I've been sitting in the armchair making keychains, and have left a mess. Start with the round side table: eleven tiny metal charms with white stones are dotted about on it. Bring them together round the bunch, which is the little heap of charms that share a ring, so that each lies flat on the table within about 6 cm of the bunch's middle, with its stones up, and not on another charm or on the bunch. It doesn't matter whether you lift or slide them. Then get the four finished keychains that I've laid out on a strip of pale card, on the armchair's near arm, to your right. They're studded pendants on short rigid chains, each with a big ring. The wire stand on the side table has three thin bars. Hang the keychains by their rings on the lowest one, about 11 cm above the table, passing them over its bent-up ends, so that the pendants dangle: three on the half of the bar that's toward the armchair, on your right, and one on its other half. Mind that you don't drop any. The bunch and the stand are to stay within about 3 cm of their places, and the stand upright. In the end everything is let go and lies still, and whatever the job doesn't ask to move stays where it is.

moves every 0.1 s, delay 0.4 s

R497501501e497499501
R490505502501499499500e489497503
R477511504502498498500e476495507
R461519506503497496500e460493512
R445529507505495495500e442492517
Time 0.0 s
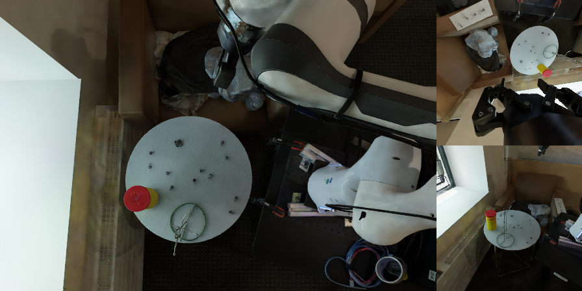C581 R501644316479598502479497402088e614579248

R430539508505493493500e425493521
R418551507506492492500e410498524
R410563504505491492500e399505526
R404577499505489492500e392515526
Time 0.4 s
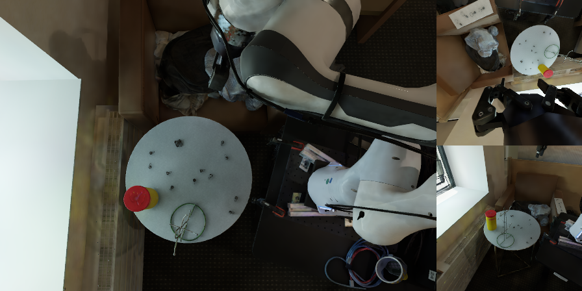C581 R495649317481598503481499402088e608578250

R404590493503488492500e389526526
R407602487502488492500e390538525
R433573492501492495500e420532518
R436579484500491496500e424539515
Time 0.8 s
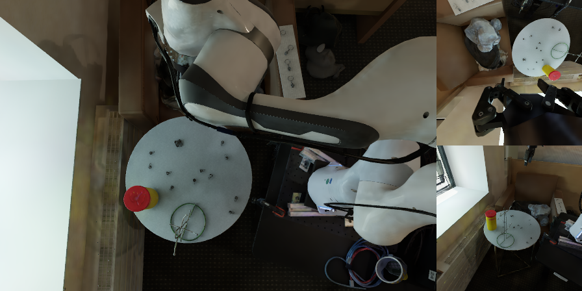C581 R472666315487599508490506401088e585579256

R439585476499490497500e428546513
R440600465498489497500e426556511
R443614457496488497500e425566510
R458585470497492498500e444552507
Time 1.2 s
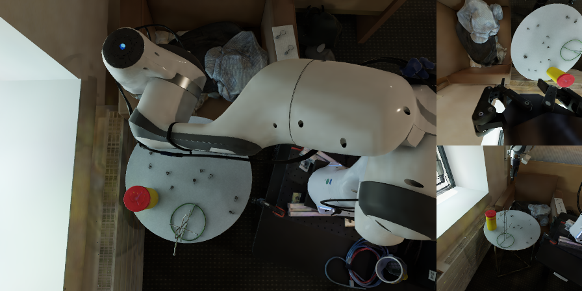C581 R451695310495599509500509400088e558587261

R464584470496492498500e450555506
R470579470496493499500e458554505
R474578465495493499500e462554504
R478576464495494500500e467553502
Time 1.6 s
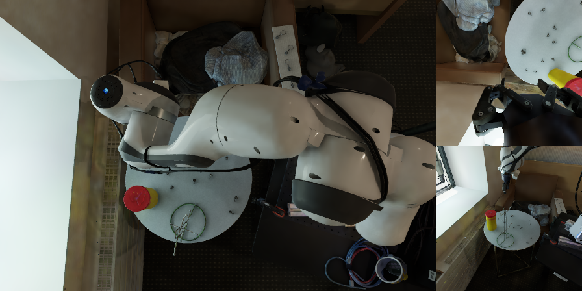C581 R438726298498600506511507401088e540601263

R482564469495495500500e473547501
R485544479496497501500e482534501
R487521489497498501500e490520501
R488504496
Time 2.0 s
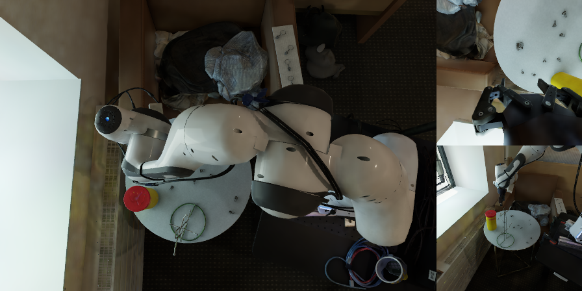C581 R434750289501600503517503402088e528615264

R489495498
R491493498
R494495497
R497497497
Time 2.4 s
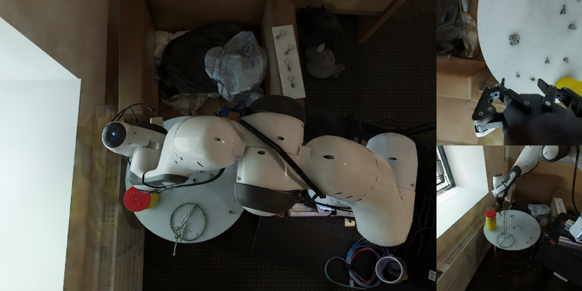C581 R432763284502600502519501402088e523624264

R499498497
R500499498
hold
hold
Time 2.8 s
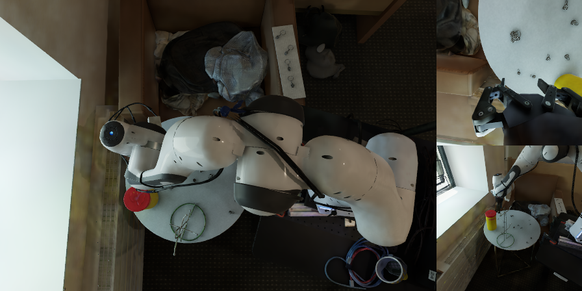C581 R430761284500600501520501402088e522625264

hold
hold
R501503500500500500460
R500506500500500500460
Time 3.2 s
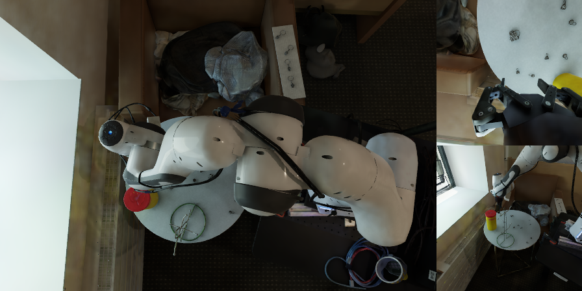C581 R430761284501600500520500402088e522625264

R500508500500500500460
R500511500500500500470
R499513500500500500486
R498513501500500501493
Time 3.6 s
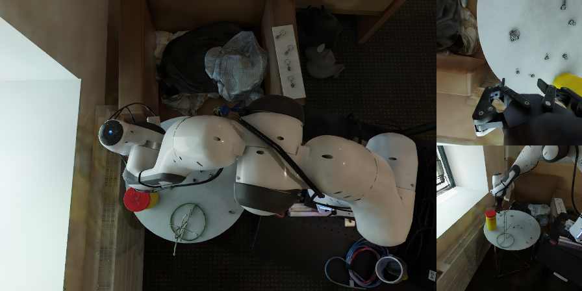C581 R430761284501600500520500402070e522625264

R496513501
R495513501
R494512501
R494513501
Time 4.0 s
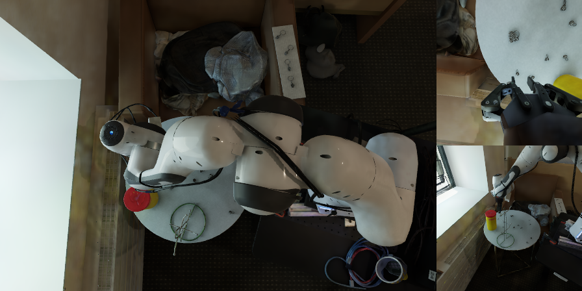C581 R431763283502600500520499402040e522626264

R494513501
R494513501
R494513501
R494513501
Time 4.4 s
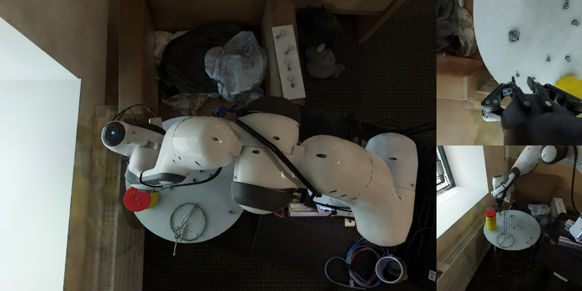C581 R431765283502600499520499402039e521628265

R494513501
R494513501
R494514501
R495513501
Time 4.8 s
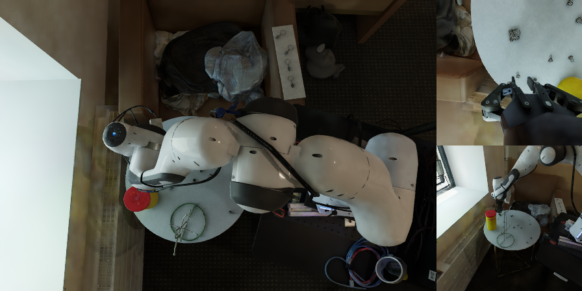C581 R431768283502600499520499402039e521630265

R495511501
R495510501
R495508501
R494508501
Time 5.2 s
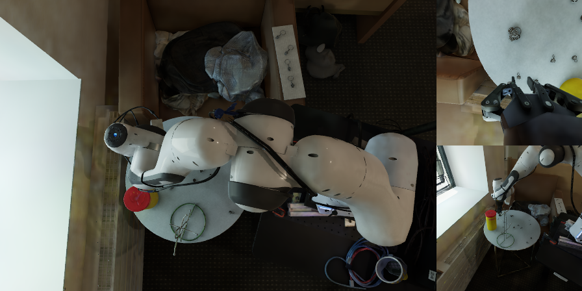C581 R431771283502600499520499402039e520631265

R495508501
R495508501
R495509501
R495509501
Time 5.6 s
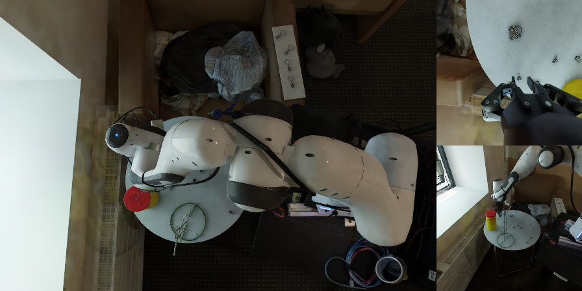C581 R431772283502600499520499402039e520633265

R495509501
R495508501
R495508501
R495508501
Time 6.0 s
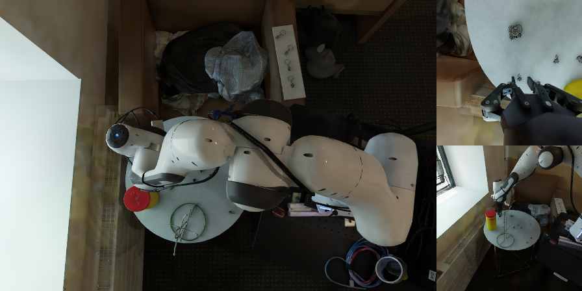C581 R431773283502600499520499402039e519634265

R495508501
R495509501
R495510501
R495511501
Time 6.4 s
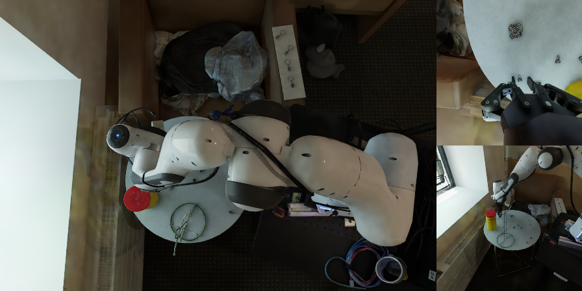C581 R431775283502600499520499402039e519634265

R495512501
R496513501
R496515501
R496516501
R500500500500500500500
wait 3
R500499500
R500498500501500500500
R500498500501500500489
R500498500501500500489
R500498500501500500484
R501499501501500500494
R502499501501500500487
R502499501501500500493
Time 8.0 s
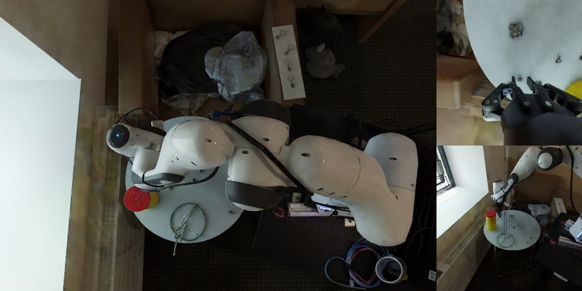C581 R430774283502600499520499402028e519635265

R502499501501500500487
R502500500501500500494
R502500500501500500485
R502499500501500500488
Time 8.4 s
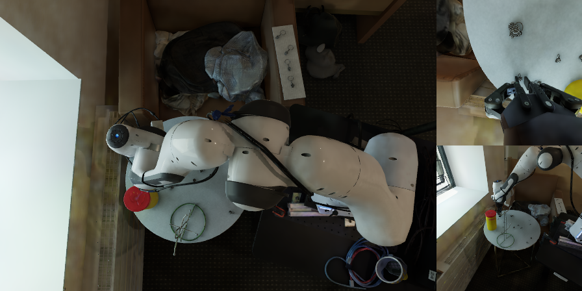C581 R430774283502600499520499402015e519635265

R503491501501500500488
R503483501501500500488
R513478503
R523476505
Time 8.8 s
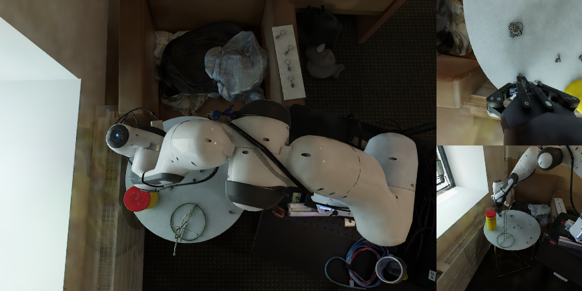C581 R430774283502600499520499402011e519634265

R534481508
R541487509
R542493509
R539496508500499502490
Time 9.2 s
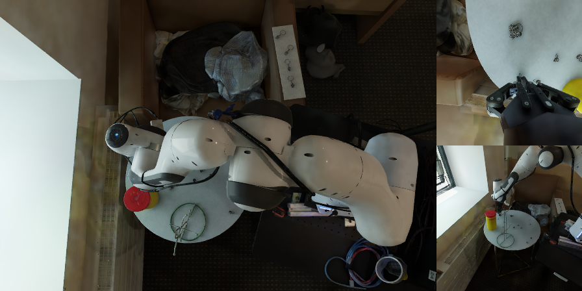C581 R431771284502600499520499402011e520631265

R533497507
R524500506
R516502504
R510504503
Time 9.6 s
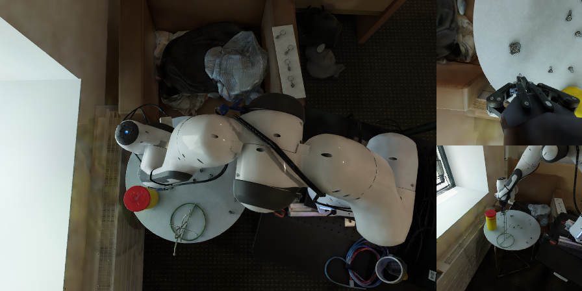C581 R442769286502600500519500402011e523624266

R506505502
R503506502
R501507502
R499507502
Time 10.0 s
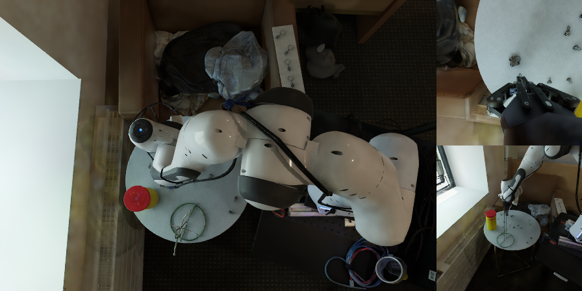C581 R448771288502600501519500402011e525621267

R498507503
R497508503
R497508503
R497508503
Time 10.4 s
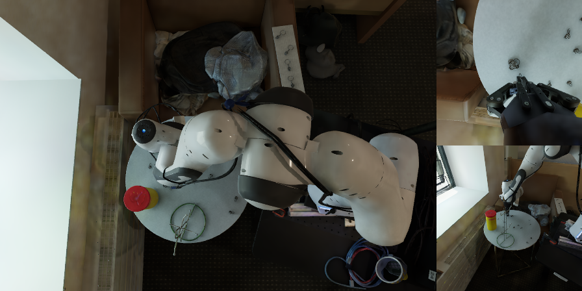C581 R450772287502600500519500402011e525621267

R496507503
R496506503
R496505503
R496505503
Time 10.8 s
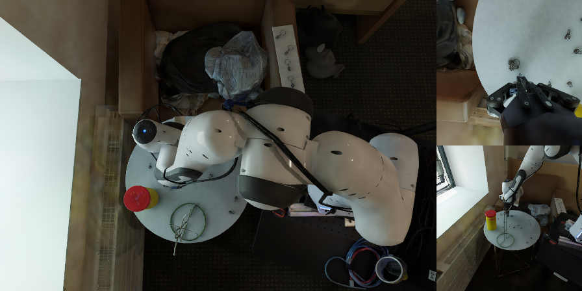C581 R450772287502600500519500402011e525622267

R497504502
R496502500
R496501499
R496500498
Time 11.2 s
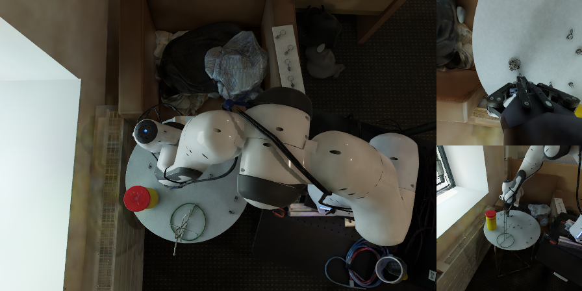C581 R450773288501600501520500402011e524622267

R497499499
hold
hold
hold
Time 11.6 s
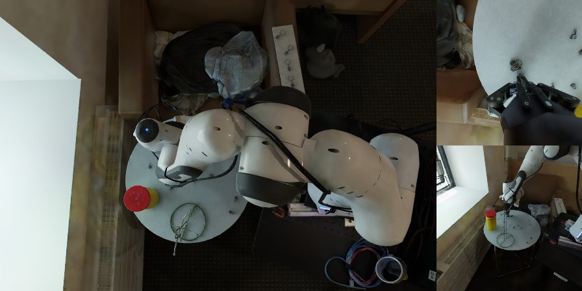C581 R449774288500600500520500402011e524623268

hold
hold
R501500500500500499514
R501499500500500499513
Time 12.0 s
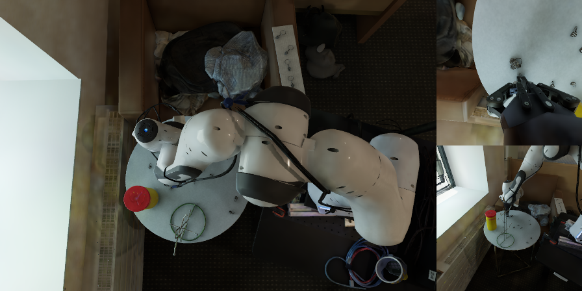C581 R449774288500600500520500402011e524623268

R502489499500500499513
R504480498
R516477490
R528475482
R542479475500500500527
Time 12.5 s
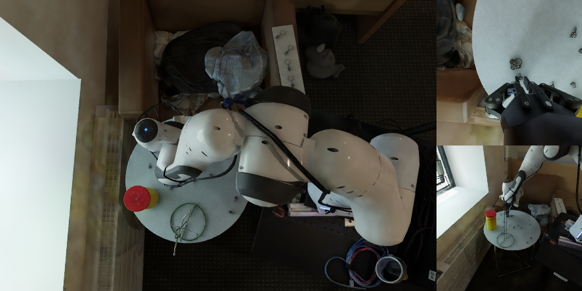C581 R449774288501600500520500402025e524623268

R551482470500500500527
R555485469501501500530
R556487469502501500517
R554487469
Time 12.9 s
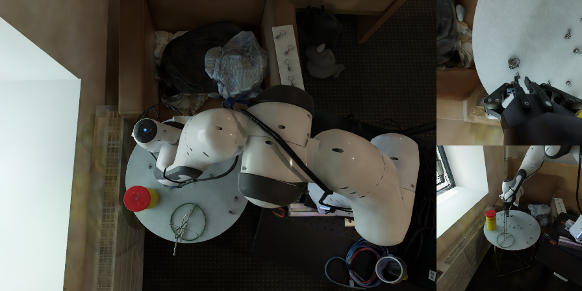C581 R451771285501600499521499402026e526620267

R553486469502503501500
R551486472502503501500
R547486476502503501500
R541487480502503501500
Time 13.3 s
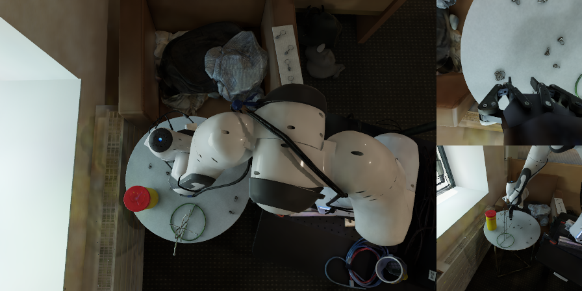C581 R464771277502600498523498403056e529613265

R532492486502504501500
R525496490502504501500
R519499494502504501500
R516500496502504502500
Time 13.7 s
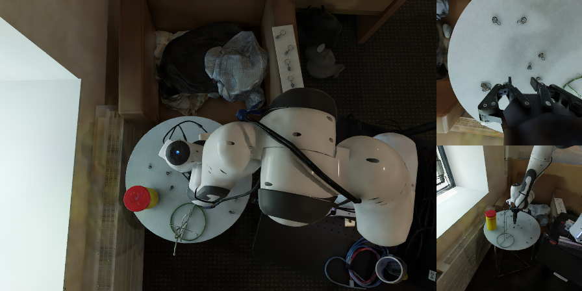C581 R475771269502600499523498403056e531609261

R512499498502504502500
R510501499502504502500
R508504500502504501500
R507505500502504501500
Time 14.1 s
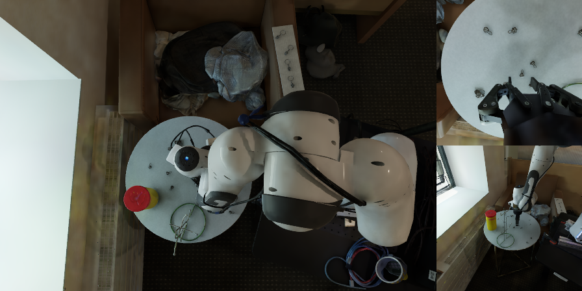C581 R480772266502600499523498403056e532608260

R506507500502503501500
R505507500502503501500
R504505501502503501500
R503503501502503501500
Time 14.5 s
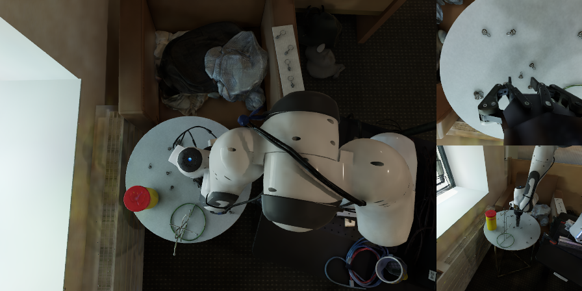C581 R481773266502600499523498403056e531609260

R502501501502503501500
R501500502502503502500
R501500502502503502500
R502500502502503501500
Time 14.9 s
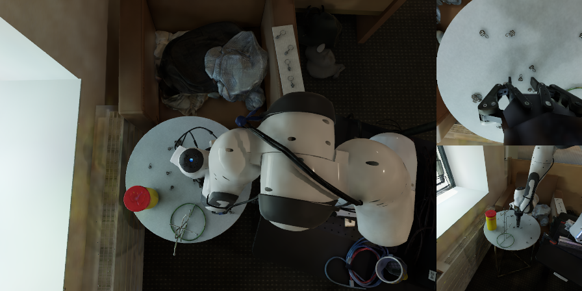C581 R482774266502600499523498403056e531610260

R504500501
R504499501
R503498500
R503498501
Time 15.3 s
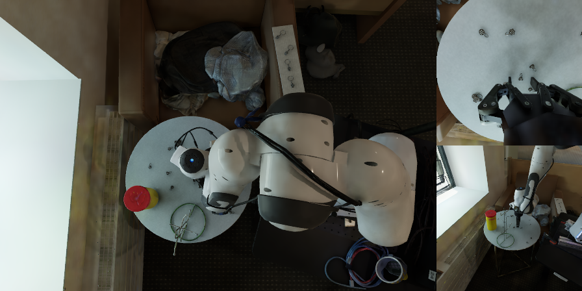C581 R481775266501600499521499402056e530610260

R502498501
R501498501
R500498500
R500497499
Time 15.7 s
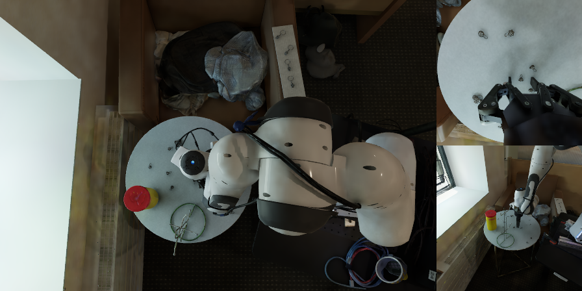C581 R482775266501600501520500402056e530610258

R500497499
R500498499
R500498499
R500498499
R500498499
R500498499
R500498499
R501498499
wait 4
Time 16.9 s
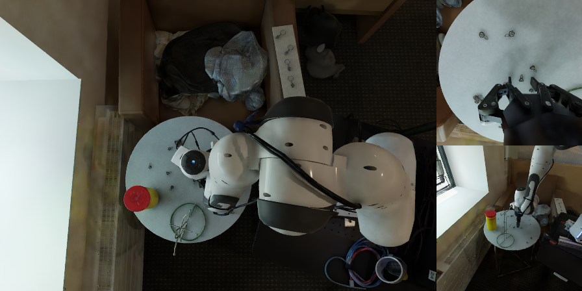C581 R482775266501600501520501402056e530610258

hold
hold
hold
hold
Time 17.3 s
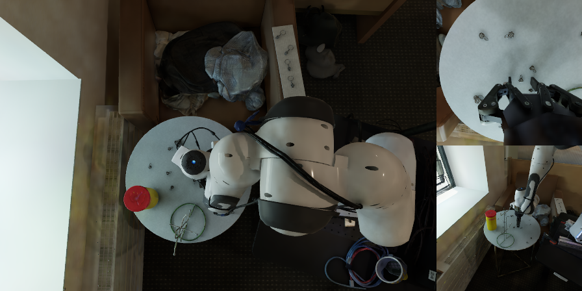C581 R482774266501600500520500402056e530610258

R500501501500500500474
R500501501500500500474
R500501501500500500460
R500501501500500500472
R500501501500500500470
R500501501500500500483
R499492502500500500488
